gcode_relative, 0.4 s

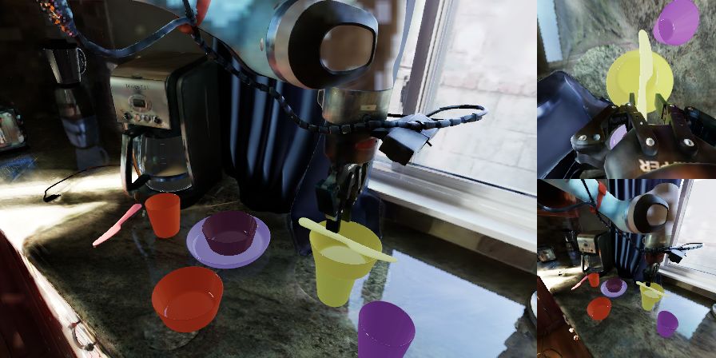R 611 -211 171, -1 0 -100, -100 -3 1, 37. Camera 193 -407 481, 68 57 -47, 64 -76 1

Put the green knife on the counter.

G91 G1 X-0.2 Y-0.4 Z-14.4 A0.0 B0.1 C0.2 S35.8
